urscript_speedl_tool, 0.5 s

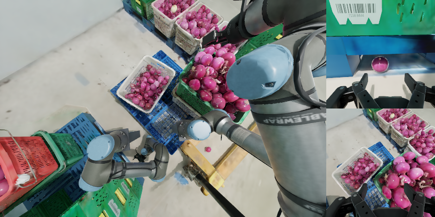R 239 325 356, -9 88 46, 98 0 19, 88. L -278 1323 -456, -74 27 -61, -63 1 77, 88. Camera 1381, 6 98 20, 100 -7 0

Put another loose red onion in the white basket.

speedl(in_tool([0.000, 0.000, 0.000, 0.00, 0.00, 0.00]), a=5) # right
rq_move(0) # right
speedl(in_tool([0.005, -0.031, 0.096, -0.01, -0.12, -0.01]), a=5) # left
rq_move(0) # left
